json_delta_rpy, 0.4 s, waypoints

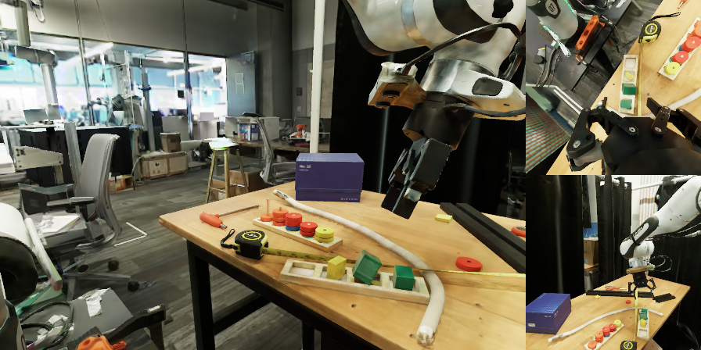R 487 -86 119, -41 18 -89, 76 61 -22, 84. Camera 78 -301 271, 61 76 -21, 78 -63 -2

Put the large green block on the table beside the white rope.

{"arm": {"position": {"x": 9.3, "y": 8.2, "z": -26.6}, "rotation": {"roll": -0.2, "pitch": 2.0, "yaw": -2.5}}}
